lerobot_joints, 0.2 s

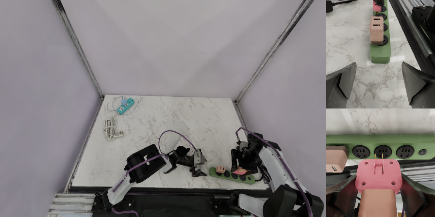R joints -19 76 51 -67 -1 -7, 158 -357 96, 0 2 -100, -18 -98 -2, 65. L joints -58 129 56 63 41 6, 182 -186 60, -16 -98 -11, -99 16 1, 77. Camera -41 72 876, 62 -1 -79, 2 -100 3
{"right_j1.pos": -18.6, "right_j2.pos": 75.6, "right_j3.pos": 51.4, "right_j4.pos": -66.5, "right_j5.pos": -0.7, "right_j6.pos": -7.0, "right_grip.pos": 76, "left_j1.pos": -57.6, "left_j2.pos": 128.5, "left_j3.pos": 56.3, "left_j4.pos": 63.4, "left_j5.pos": 41.5, "left_j6.pos": 5.9, "left_grip.pos": 91}

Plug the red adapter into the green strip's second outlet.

{"right_j1.pos": -18.6, "right_j2.pos": 75.6, "right_j3.pos": 51.4, "right_j4.pos": -66.5, "right_j5.pos": -0.7, "right_j6.pos": -7.0, "right_grip.pos": 28, "left_j1.pos": -57.6, "left_j2.pos": 128.5, "left_j3.pos": 56.1, "left_j4.pos": 63.0, "left_j5.pos": 41.6, "left_j6.pos": 6.0, "left_grip.pos": 91}
